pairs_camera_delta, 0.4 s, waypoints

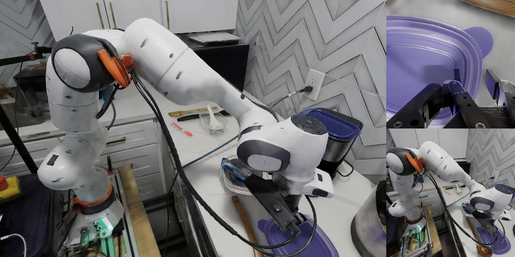R 252 270 587, 6 82 58, -41 -51 76, 37. Camera 582, -2 -82 -57

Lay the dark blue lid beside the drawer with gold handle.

position x=+0 y=+9 z=+11 rotation rx=+0.6 ry=+0.1 rz=-0.5 grip=-1
